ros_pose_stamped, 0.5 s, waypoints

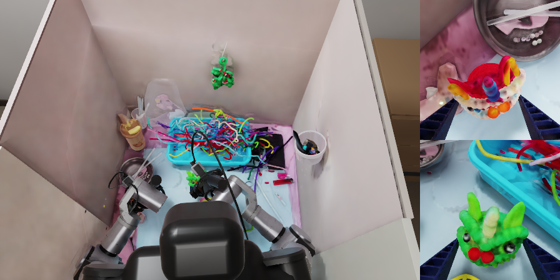R 417 -13 65, 51 40 -77, 62 -79 0, 89. L 350 213 57, 25 23 -94, 68 -73 1, 87. Camera -20 -38 1319, 44 -2 -90, -7 -100 -1
right_pose: {position: {x: 0.4170, y: -0.0131, z: 0.0646}, orientation: {x: -0.888, y: -0.308, z: -0.324, w: 0.113}}
right_gripper: {position: 0.0889}
left_pose: {position: {x: 0.3500, y: 0.2133, z: 0.0568}, orientation: {x: -0.916, y: -0.362, z: -0.161, w: 0.060}}
left_gripper: {position: 0.0874}

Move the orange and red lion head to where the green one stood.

right_pose: {position: {x: 0.4165, y: 0.0491, z: 0.0502}, orientation: {x: -0.846, y: -0.410, z: -0.306, w: 0.150}}
right_gripper: {position: 0.0838}
left_pose: {position: {x: 0.3501, y: 0.2131, z: 0.0570}, orientation: {x: -0.916, y: -0.362, z: -0.161, w: 0.061}}
left_gripper: {position: 0.0827}
